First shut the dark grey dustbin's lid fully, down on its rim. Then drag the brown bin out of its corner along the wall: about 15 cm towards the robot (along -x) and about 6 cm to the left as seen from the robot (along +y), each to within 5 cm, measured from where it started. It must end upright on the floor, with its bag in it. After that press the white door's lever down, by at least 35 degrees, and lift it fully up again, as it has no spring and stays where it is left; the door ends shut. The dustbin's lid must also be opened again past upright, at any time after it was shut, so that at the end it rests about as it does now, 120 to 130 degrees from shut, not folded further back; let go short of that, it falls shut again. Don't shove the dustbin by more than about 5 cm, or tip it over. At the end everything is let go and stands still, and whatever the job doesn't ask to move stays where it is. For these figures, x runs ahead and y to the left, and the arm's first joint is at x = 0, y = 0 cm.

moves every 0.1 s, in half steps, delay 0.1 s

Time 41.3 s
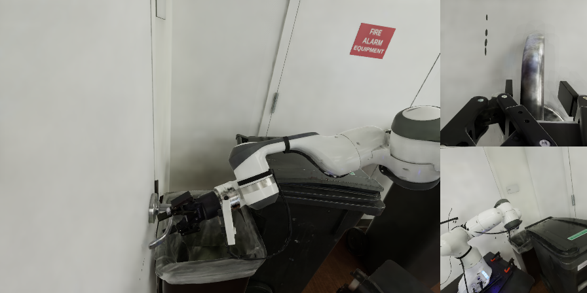C527 R471617352412523458475403499055e624543363

hold
hold
hold
hold
hold
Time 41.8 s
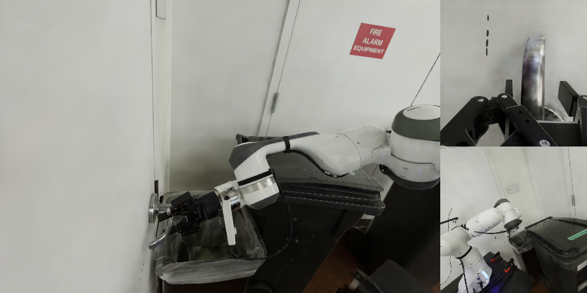C527 R472617352413524458474403498055e624542363

hold
hold
hold
hold
R512500507500500500516
R524496512500500500516
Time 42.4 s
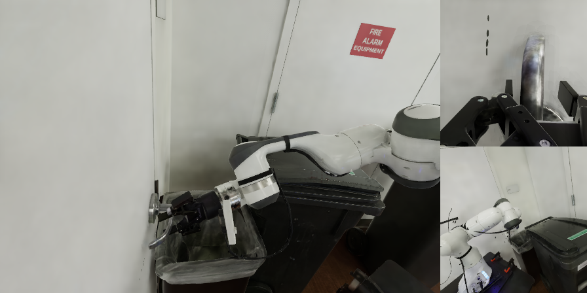C527 R472617353413524458474403498057e626541363

R553488526499500498514
R577480536
R615470552513496480500
R643464563527492463500
R652462564540488445492
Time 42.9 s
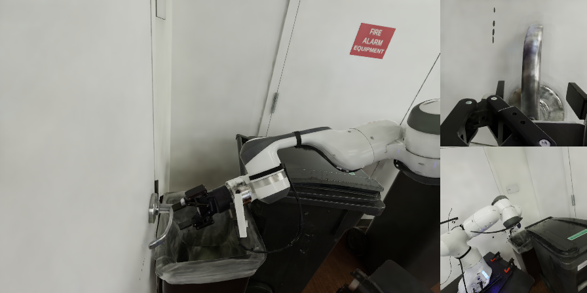C527 R484615362412530462470405495071e631530359

R652466558548486430492
R642472551552486420490
R635476555557486417500
R630474562561486416494
R628470569563488415500
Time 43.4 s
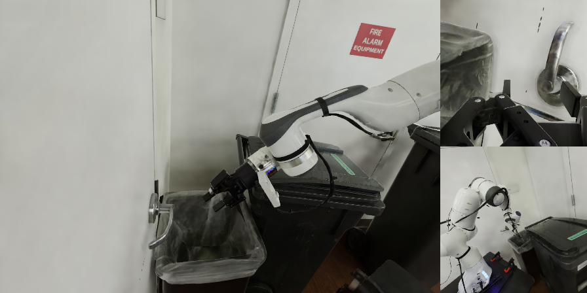C527 R507611373433569471438428470059e627497341

R625466564561490416494
R619466551558490419500
R615470538555492424494
R613478530552492427500
R610486520549494432500
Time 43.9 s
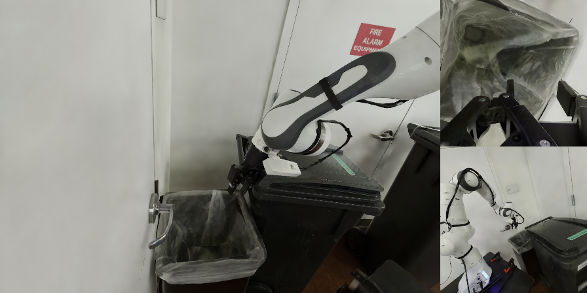C527 R528607385477597502416481449050e610477316

R604494516544494435500
R603500512544494435495
R603502512544494435495
R603504512548494434493
R605502509547494432500
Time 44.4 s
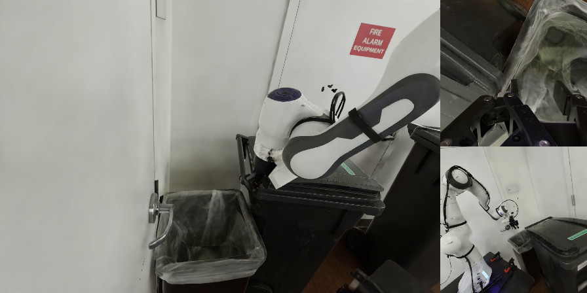C527 R549606389517593531420532449044e605473306

R604504507549494432495
R604502507549492432500
R602506508551490433494
R600512507550490434500
R602520506548490434500
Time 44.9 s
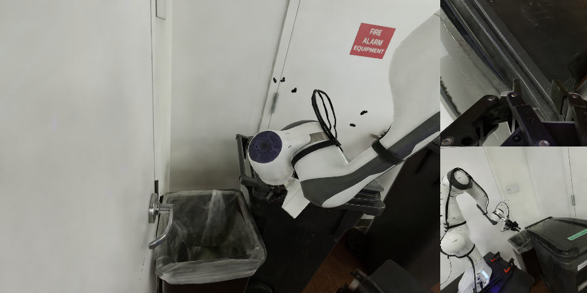C527 R572604389553562558446577466035e602475307

R602526506548490434500
R606530515547490432500
R611536524545490433500e416600633
R595546547541490440500e417618637
R580550568536490446500
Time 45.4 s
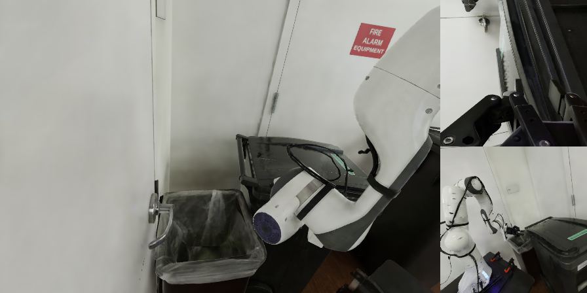C527 R597604391568515571485599494035e594483320

R550550579526490459500
R526550584518492470500
R503542568511494480500
R490534553507494488500
R480528533502492493500
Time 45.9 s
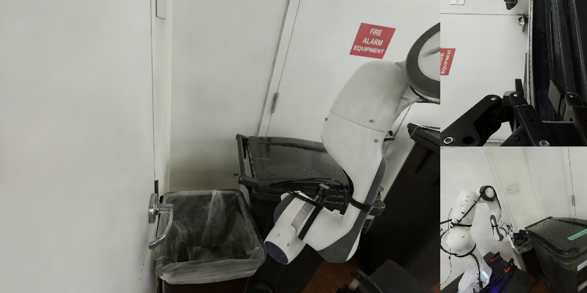C527 R608608402568494573503600506035e588496334

R478522519500492494500
R479520512500492494500
R480520510500492494500
R480520510500492494500
R482520509498494494500
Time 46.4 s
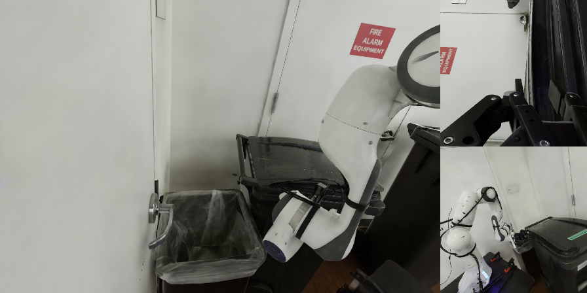C527 R607609404568493573503600506035e587498336

R486520508499496496500
R490516507
R495508506
R499502502
hold
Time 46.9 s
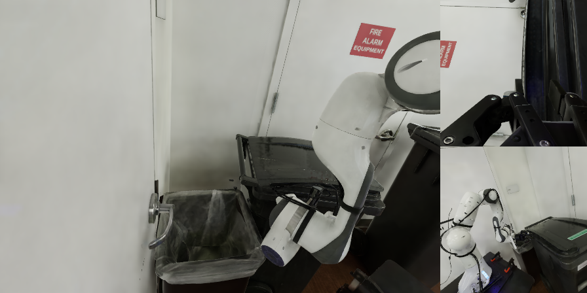C527 R605612405566492575505600506035e585501338

R500496500
R500494500
R500496500
R501496498
R501496498
R501496498
R501496498
R501496498
R501496498
R501496498
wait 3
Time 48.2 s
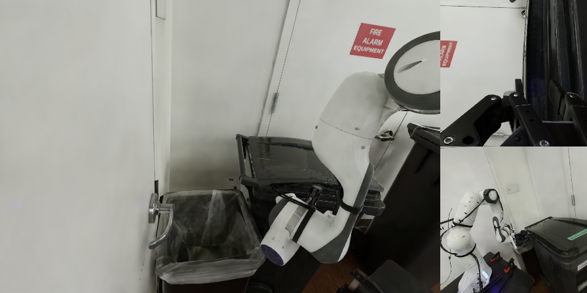C527 R605611405566492575505600506035e586501338

hold
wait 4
R499502513
R500502527
R499502540
R500504552
